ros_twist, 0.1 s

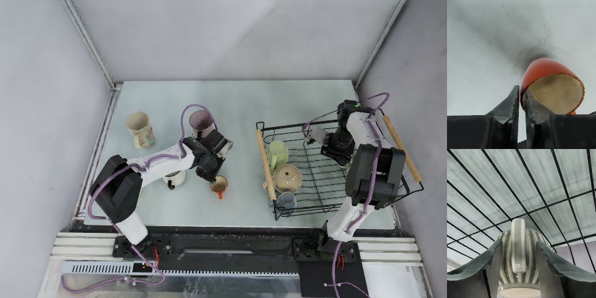R 308 -398 80, 0 -3 -100, 94 -34 1, 34. L 233 74 56, 21 -21 -95, -49 -87 9, 4. Camera -174 -3 966, 51 4 -86, 2 -100 -3

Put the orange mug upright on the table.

right_twist: {linear: {x: -0.002, y: -0.001, z: -0.031}, angular: {x: 0.00, y: 0.00, z: 0.00}}
right_gripper: {position: 0.034}
left_twist: {linear: {x: 0.000, y: 0.000, z: 0.000}, angular: {x: 0.00, y: 0.00, z: 0.00}}
left_gripper: {position: 0.000}
